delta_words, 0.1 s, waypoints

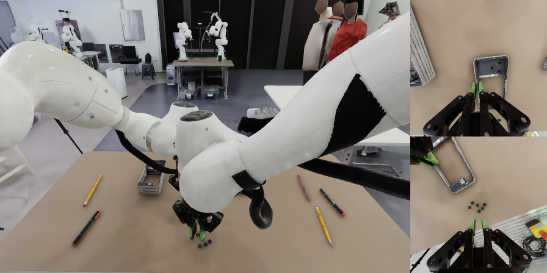R -19 520 435, -1 100 0, 92 1 -39, 17. L -59 565 633, 0 100 1, 100 0 4, 5. Camera 585, 0 46 89, 100 0 0

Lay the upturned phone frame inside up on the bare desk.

R down 11 near 2 tipright 1 close 1 L down 2 tipaway 0 close 5
